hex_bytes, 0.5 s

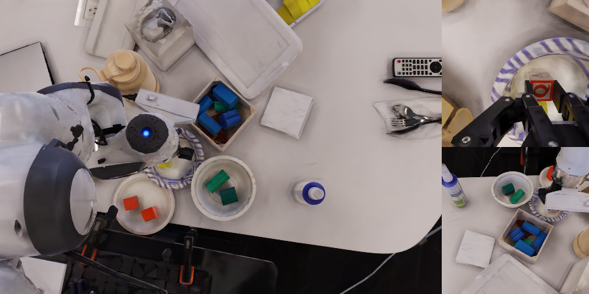R -128 1141 85, -1 100 0, 96 1 -28, 26. Camera 1177, 0 100 8, 100 0 0

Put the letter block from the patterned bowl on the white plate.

7D47FD683800800800FFF
